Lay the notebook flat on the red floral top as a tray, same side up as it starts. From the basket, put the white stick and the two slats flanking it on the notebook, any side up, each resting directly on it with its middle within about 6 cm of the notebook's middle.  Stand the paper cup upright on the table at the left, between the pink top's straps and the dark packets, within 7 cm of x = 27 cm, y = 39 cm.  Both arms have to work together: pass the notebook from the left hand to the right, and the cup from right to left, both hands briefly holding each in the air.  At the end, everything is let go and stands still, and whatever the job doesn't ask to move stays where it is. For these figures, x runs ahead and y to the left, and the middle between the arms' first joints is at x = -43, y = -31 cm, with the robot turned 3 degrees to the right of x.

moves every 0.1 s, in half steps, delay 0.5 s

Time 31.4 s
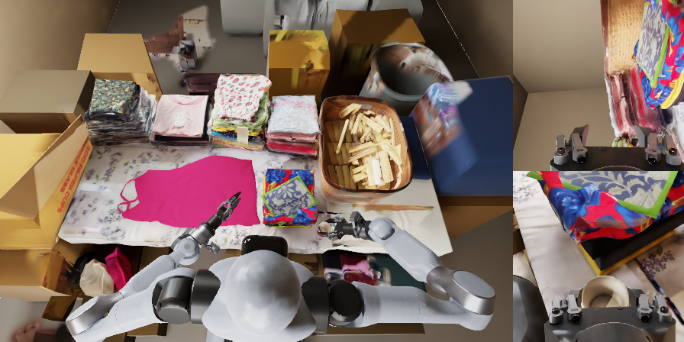C560 R584820367444577531550501587061e647709272 L491774385563503578496600500064e382752264

R472358530506504500500 L563494483449496458506
R449366540506510500500 L563494483449498458500
R405410549506514502500 L561496485449498458506
R382452561506522500500 L561492485449496458500
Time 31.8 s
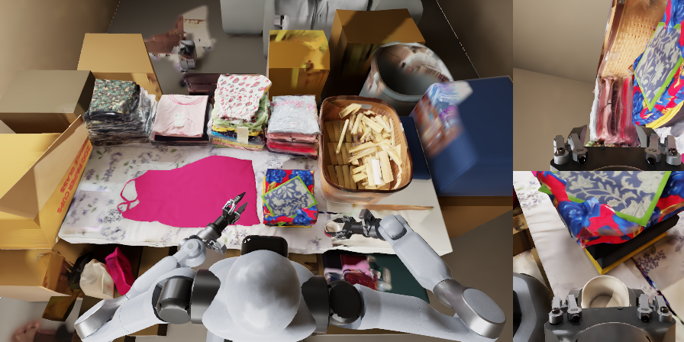C560 R589800365444577530550502587061e646709261 L501775382563514577522591466071e389761262

R364482554502522500500 L561494485449496458506
R364490552502520500500 L561494485449496460500
R371496548502520500500 L557498488451496462506
R379496545502520500500 L555496488455498461500e596546491
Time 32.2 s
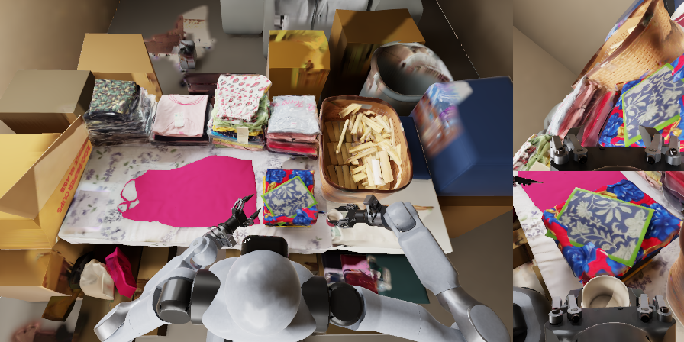C560 R581780372448577537559501581061e646710262 L511776379566523572544566439076e399771261

R408496531500514500500 L537500491466498473500
R433492521502506500500 L522500498477496482500
R467492515e489476541 L512498501489498491500
R484492503e495480516 L504498502
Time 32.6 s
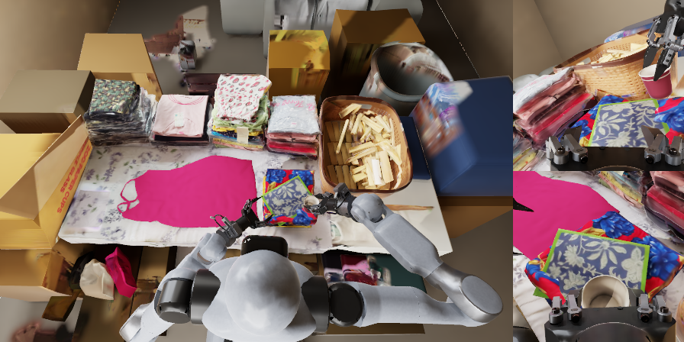C560 R556779385456576547573500568061e646707280 L523776376571529564559523423083e414782260

R496492502
R494492500
R494492500
R494492500
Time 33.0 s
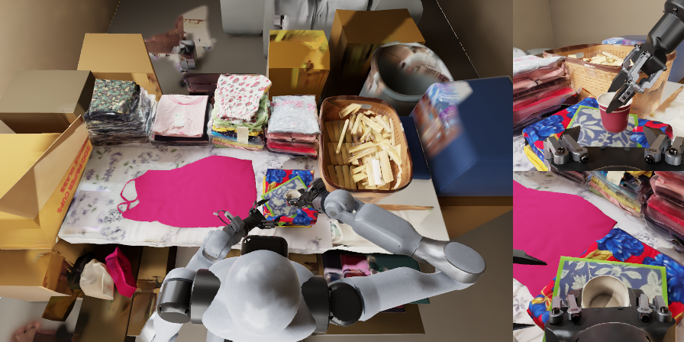C560 R543779390460577550578500562061e644704298 L529776375575530559562500421085e426787259

R496494500
R498496500
hold
hold
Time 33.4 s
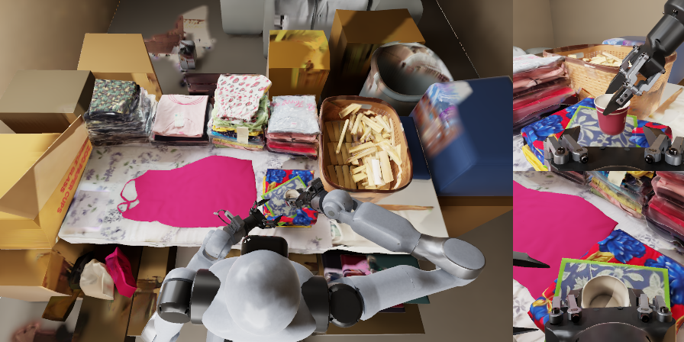C560 R543779390460577550578499562061e644703299 L529776375575530559562500421085e427788259

hold
L515506511
L530514520
L546520531
L555524538e522518558
L555524540e519516565
L553524538
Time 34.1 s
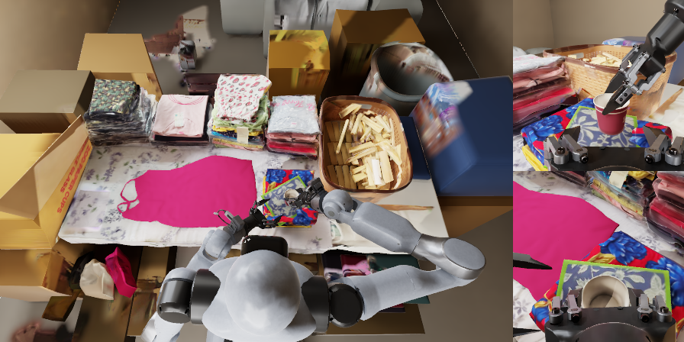C560 R543778390460576551578500563061e644703299 L530777376575529559562500422085e429789262

L544518531
L536514525
L519510515500500502462e489500537
L506504506500500500462e472494532
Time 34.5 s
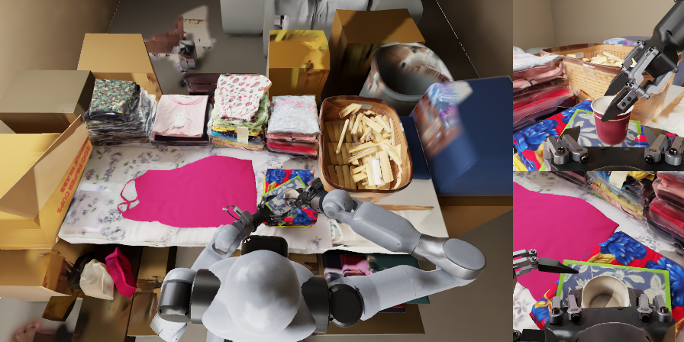C560 R543778390460576551578500563061e644703299 L539781383575529559562500422085e433792269

L500504500500502502472
L500504500500500502491
L500502500500500502492
L500502500500500502492e475494518
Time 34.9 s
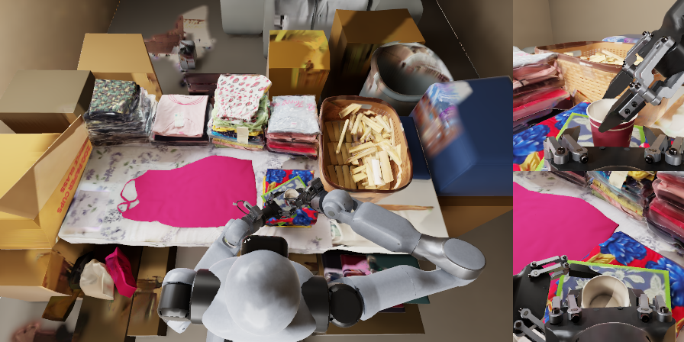C560 R543778390460576551578500563061e644703299 L546783388575529559562499422075e436793276

Le475494518
hold
hold
hold
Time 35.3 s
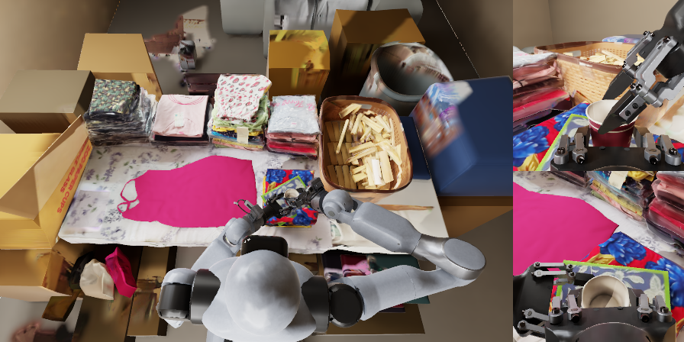C560 R543778390460576551578499563061e644703299 L546783388575530559562500421056e433793280

hold
R498500500500500500520
R498500500500500500520
R500500502500500500515
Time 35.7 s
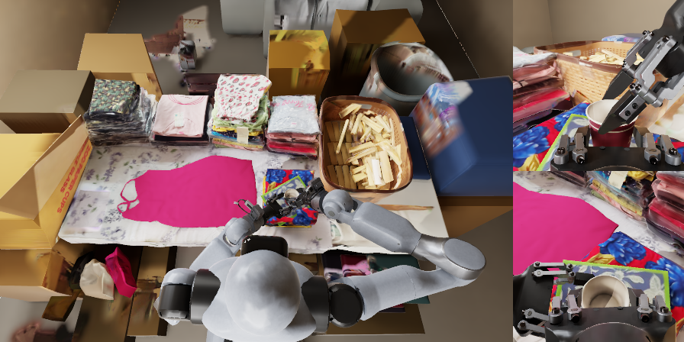C560 R543778390460576551578499563061e644703299 L546783388575530559562500421056e431792281

Le477492516
R506490496e501480492 Le473492520
R511480487e502476480
R523464482 L474498502
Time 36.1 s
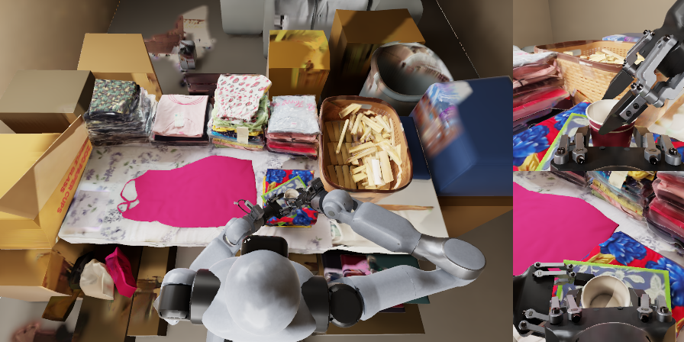C560 R542778390460576550578500563076e644702299 L546783388575530559562500422056e430792282

R531456482 L446498506
R539452517 L399496516
R544452549 L373494518e392448478
R558458574 L352498531502488500490e395442466
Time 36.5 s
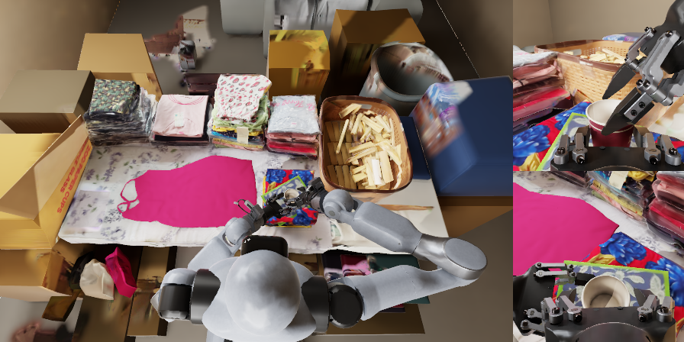C560 R544775388460576551578500563080e644701296 L545783388575530559561500421056e425790283

R560462576 L350502533500480500490
R568466571500508498500 L352512535498472500490
R575470566500512498500 L353512543500466502490
R582478554498516498500 L357516543500464500490
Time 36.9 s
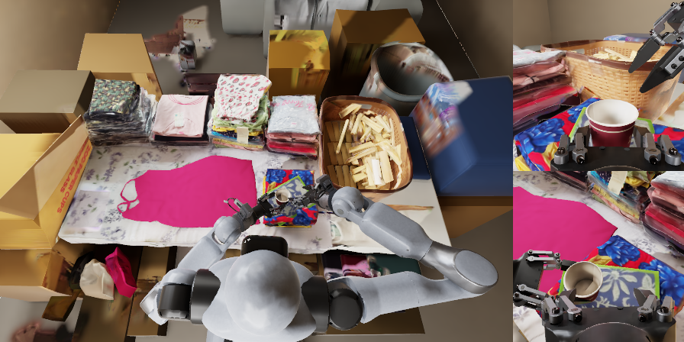C560 R549767390458576550577501564080e645697291 L529783390576530558561499421056e417786279

R590486545498520498500e491462491 L357516543500464500490
R595492533496526498492 L355520545498462500490
R598498525496528498492 L353518545498462500490
R600500521496530498490 L355516545500462498490e500492476
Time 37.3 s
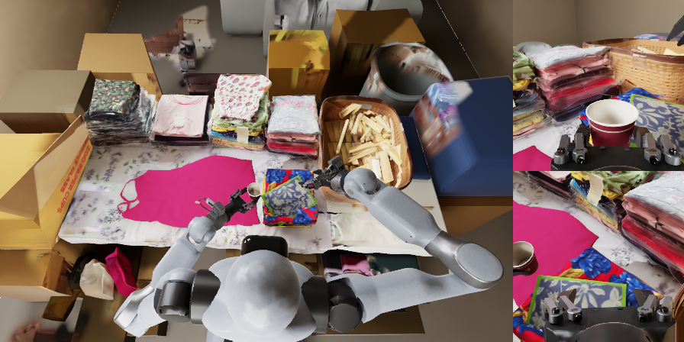C560 R563759405461576552580500560080e643688292 L496785399562530573576500435056e404777268

R600502519496530498495e493472483 L355518545500462498490
R600500519496530496493 L355520545500464498490
R600500519496530496495 L355516547500464498490
R600500517496530498493 L353516547500462498490
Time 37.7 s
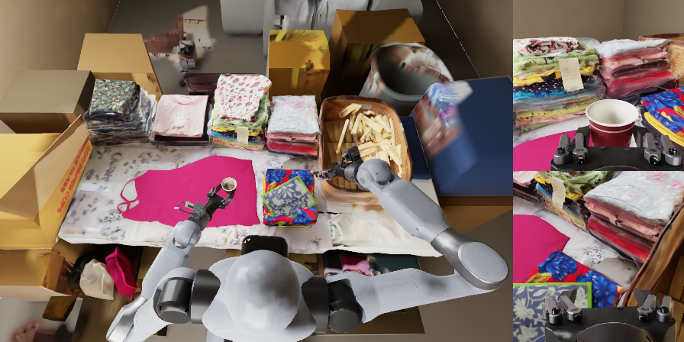C560 R581758411471578555589501545073e642682290 L468788407541530586590501457056e404775259

R600500517496528498495 L355512547500462498490
R600502517496528498493e486466503 L355512549500462498490
R602502516496530496495e483462509 L355510549502462500490
R603508514498528496492 L355512549502462498490
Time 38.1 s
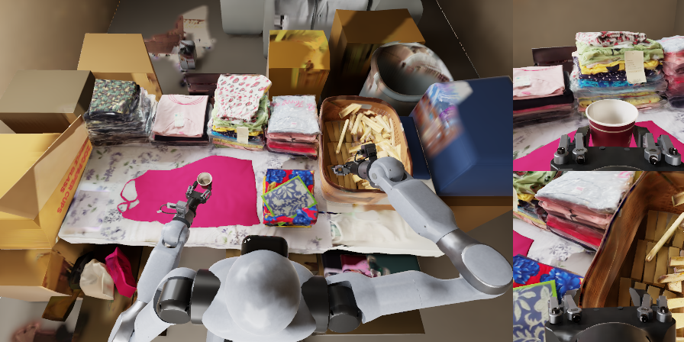C560 R600758414484580558597501526065e641678288 L439793416518530594598500481056e406777258

R599516513498524498494 L355512549500462498490
R593538505496518498500e489482517 L353512549500462498490
R588552499496514498500e488480521 L355512549502464498490
R580562492498508498500 L355522549502464500490
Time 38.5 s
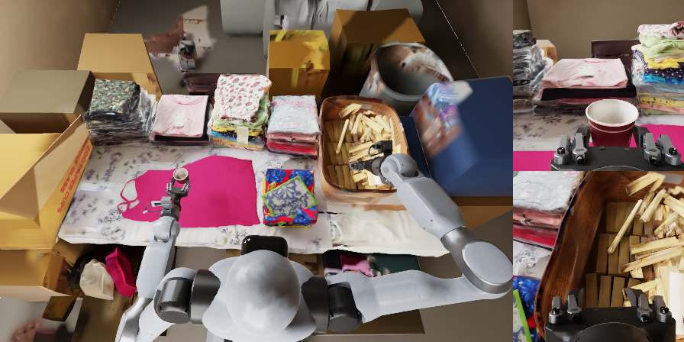C560 R616758417494582557600501509059e639675288 L414796423497530595600501503056e410780262

R573568488 L355528549502466500490
R557564488e496498520 L361538549502470498490
R547554490e488484527 L361546549500470498490
R537536491 L363552546500472500490
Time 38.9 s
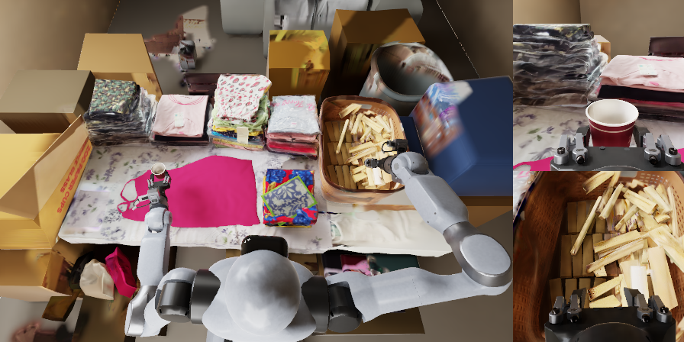C560 R635765419503582557600500496053e638673291 L382800433470530591595501531056e413784275

R529530490 L365554546500474500490
R516514497 L382552537500478498490
R510508495e485480517 L400538532500480498490
R506504498e481472519 L435528517500486500490
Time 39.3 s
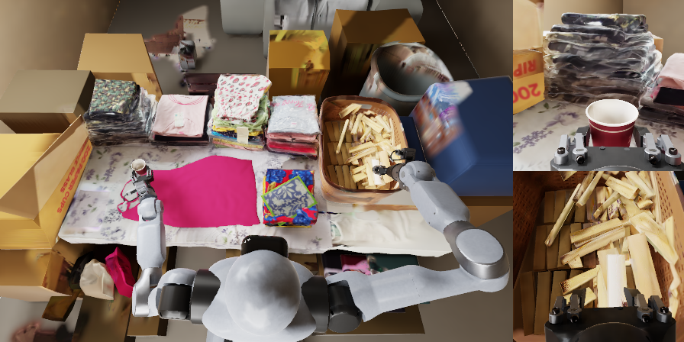C560 R644774418503582557600500495053e637673293 L358808441455530584588500547056e414784290

R506504496 L462518507500492500490
R504502498 L478516500
L484510501
Re489486511 L486500501
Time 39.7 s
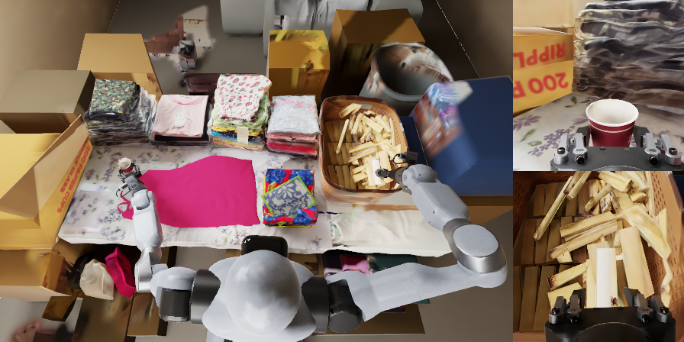C560 R647778417503582557600500495053e636671296 L336820449443530577580500560056e414780308

Re489486511 L488498499
L490496499
L490496497
L490496497
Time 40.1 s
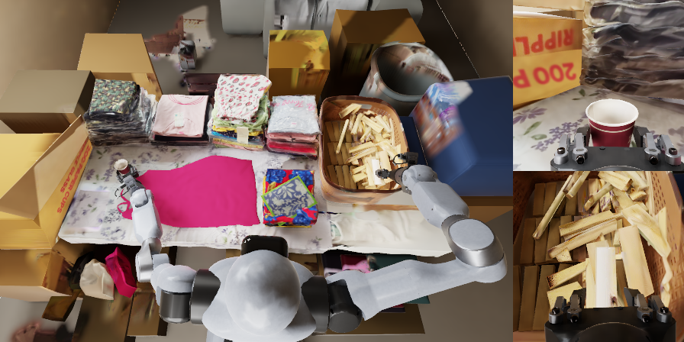C560 R647778416503582557600500495053e634669298 L333824450442530576580500561056e414778314

L490496497
L490496497
L492496497
L494496498
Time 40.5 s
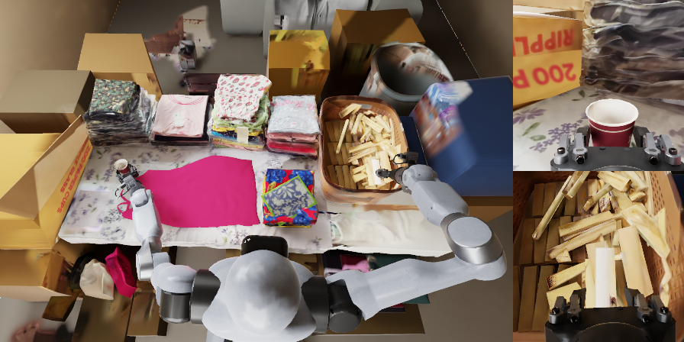C560 R648778416504582557600499494053e634668298 L333824450442529576580500561056e414778314

L496498500
hold
hold
hold
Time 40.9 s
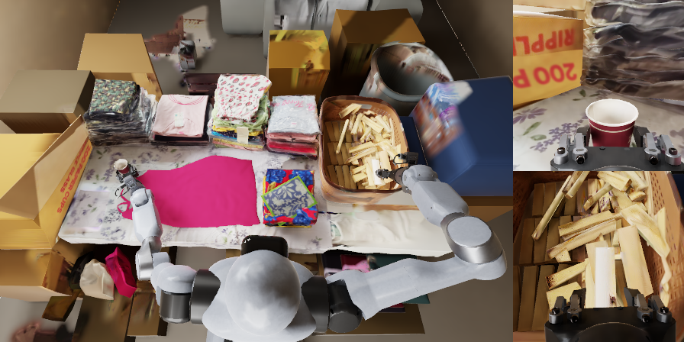C560 R648778416504582557600500494053e633668299 L333824450441530575579500561056e414777315

hold
R503518510 L500498500500500500529
R504534520 L500498500500500500529
R502546528 L500496502500500500523
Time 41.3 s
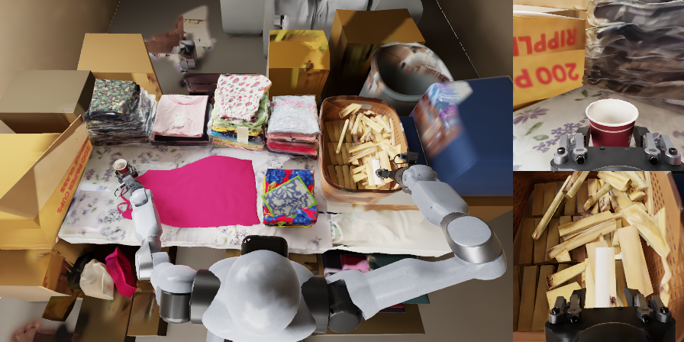C560 R648778416504582557600500494053e633668299 L332824450441530575579500562056e414777315

R503548534500502500500 L500496502500500500506
R502540528 L500496502
R502530522 L500496502
R501520518
R501516514
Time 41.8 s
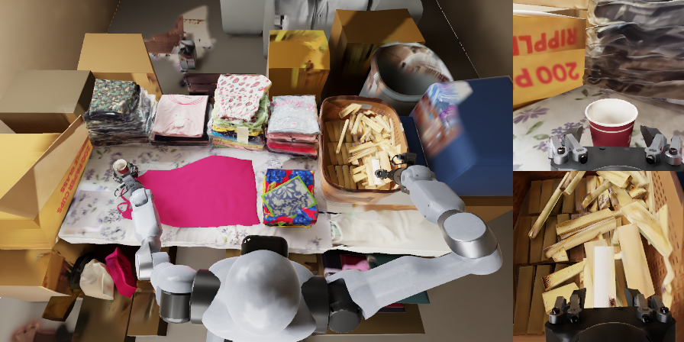C560 R648785420504582557600500494053e633671305 L332824450441530575579500562084e414777315

R501506508500500500470
R498500504500500500470
R498498502500500500479
R502498502500500500489
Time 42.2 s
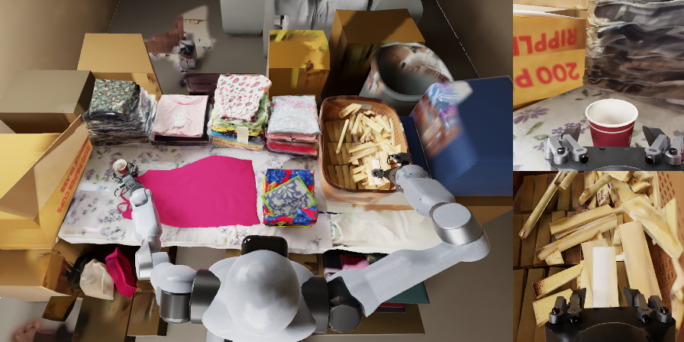C560 R649791424504583556600499493053e632674311 L332824450441530575579500562084e414777315

R502498502500500500489
R500498502500500500489
hold
hold
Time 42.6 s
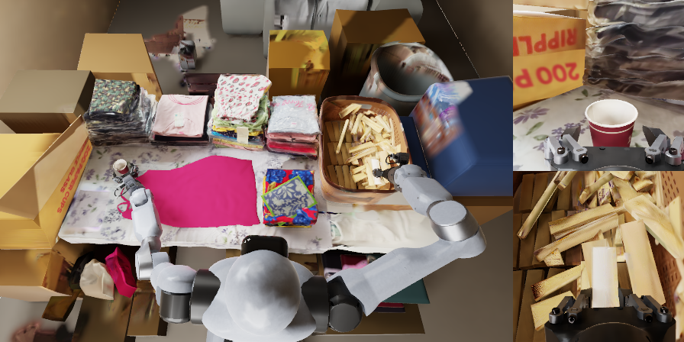C560 R648792425504583556600500493035e632675312 L332824450441530575579500562084e414777315

hold
R498476502 L515490483
R496450504 L527480466
R477422508 L539472453
R458416505 L542464451
R428402503 L541436455
R410392503 L537414459
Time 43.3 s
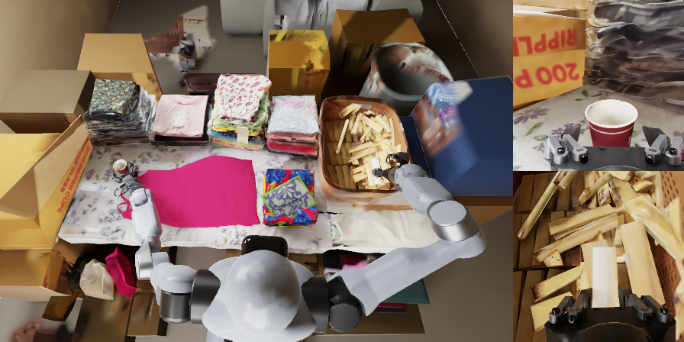C560 R648791425504583556600500493035e631673311 L333823449441530575578500562084e414778312

R385402495502490500490 L528418472
R373416486504482500490 L520436478
R359454469502474502490e472450470 L509472487
R353476463504468502490e474458476 L502490494
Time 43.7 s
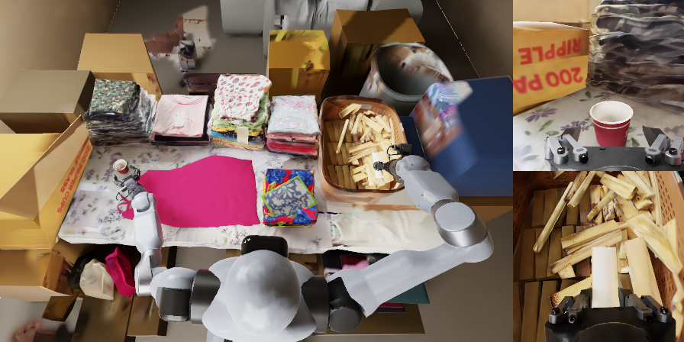C560 R642774426505583556600499492035e629666307 L340816439441531574578501562084e414783300

R354498453502466502490 L500504496
R354502451502464502490 L500504496
R350500453504464502490 L500504496
R350500453504464502490 L498506496
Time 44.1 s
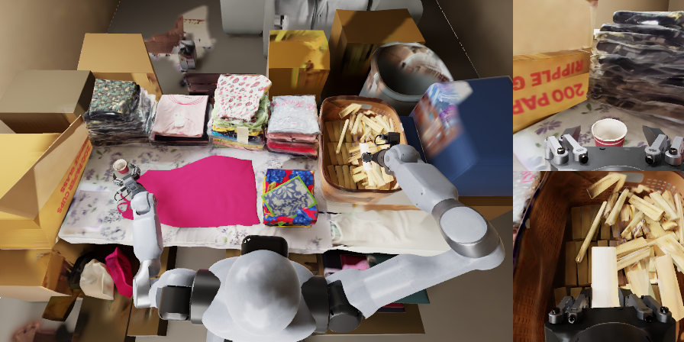C560 R614757423497581558600499506035e625656300 L344802435441530575579500562084e414784292

R356520451504466502490 L498504498
R362538448504468502490
R393584444500478500490
R418614446498488500490
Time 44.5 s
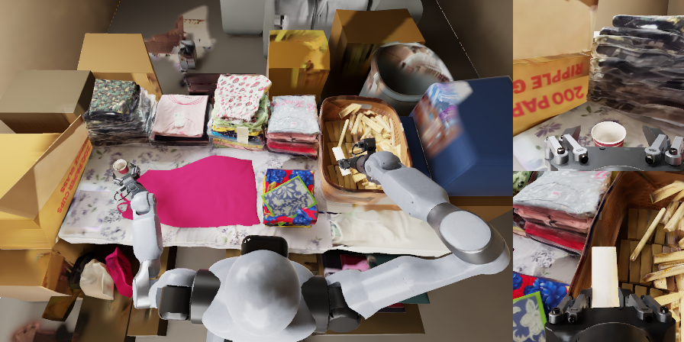C560 R589757416485580558596499527035e622652298 L344803435441530575579500562084e414784292

R444632446496494500490e514556573
R456630451e516568575
R469598464
R478570472
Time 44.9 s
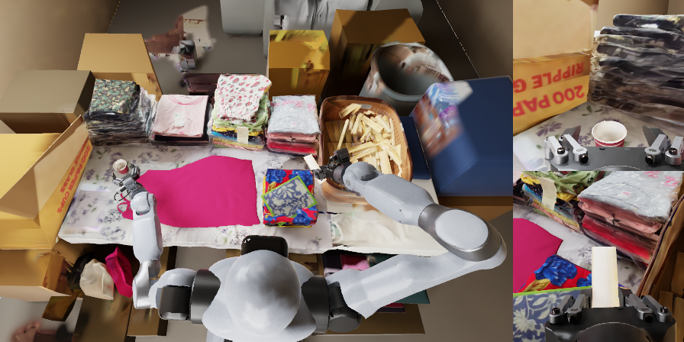C560 R564764408473577557589497546035e621653303 L344803435441530575579500562084e414784292

R487530487
R493512490
R496500498
hold
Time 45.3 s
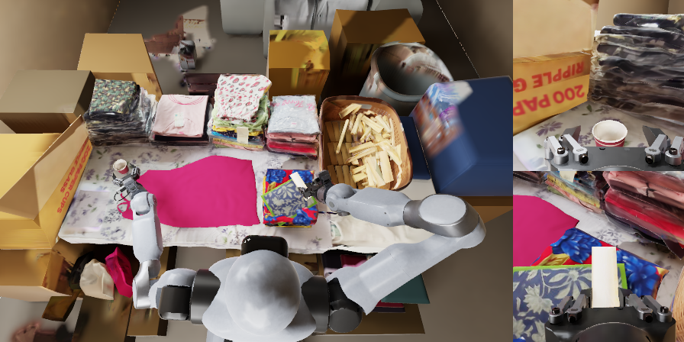C560 R556788400472578555588498548035e622661315 L344803435441530575579500562084e414784292

hold
R498510498
R500520498500500504490
R502520500
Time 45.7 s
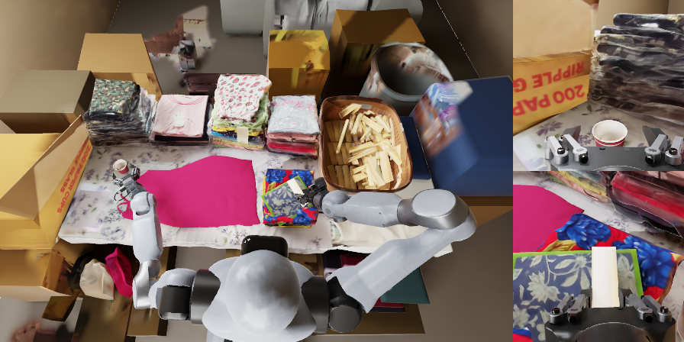C560 R554792398472578555588498548035e621665320 L344803435441530575579500562084e414784292

R504516502
R502508502500500500514
R502504502500500500512
R502500502500500500510
hold
R507482491
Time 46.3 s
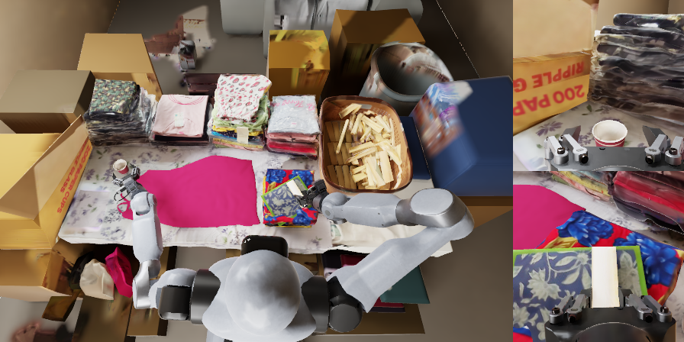C560 R554795398470578555588499548036e622667321 L344803435441530575579500562084e414784292

R513462481
R513442485
R514436493
R520410523e519478430
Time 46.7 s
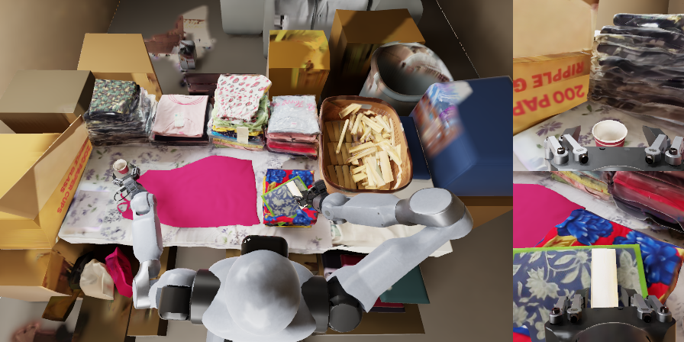C560 R554796398470578555588499548046e622666320 L344803435441530575579500562084e414784292

R523392542e515478433
R539378565504504496500
R551380568503508490500
R587412560502520474494
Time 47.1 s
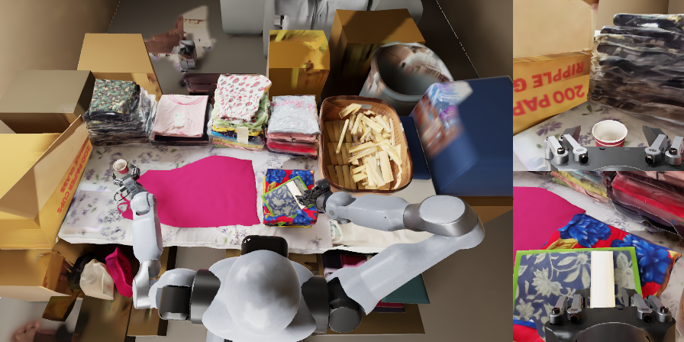C560 R557784396470579554587499549046e624661310 L344803435441530575579500562084e414784292

R616442549499532460494
R631476532494536450490
R635488530494538448493
R636502522494538448490
